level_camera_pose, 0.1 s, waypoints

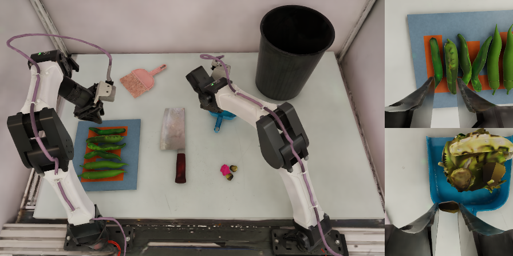R 60 906 630, 19 77 62, 95 1 -30, 23. L -308 819 531, 57 82 -2, -1 -1 -100, 26. Camera 968, -2 86 51, 100 2 0
R515726408519577562595501470023 L423705383557582498499499400026

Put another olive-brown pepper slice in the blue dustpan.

R516728409520575563596500471012 L423705383558582498499499400026
